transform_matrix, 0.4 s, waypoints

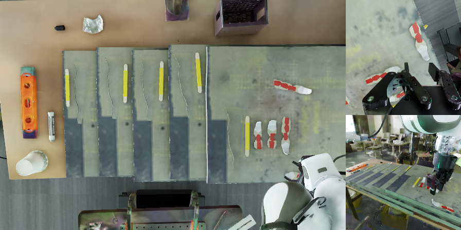R 397 -355 160, 1 1 -100, -89 45 -1, 46. Camera 614 9 1046, -6 -1 -100, 2 -100 1
matrix: -0.448 -0.894 0.014 0.397 -0.894 0.448 0.010 -0.355 -0.015 -0.008 -1.000 0.160; gripper: 0.046

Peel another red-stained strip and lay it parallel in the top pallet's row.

matrix: -0.079 -0.997 -0.003 0.377 -0.997 0.079 -0.002 -0.356 0.002 0.003 -1.000 0.155
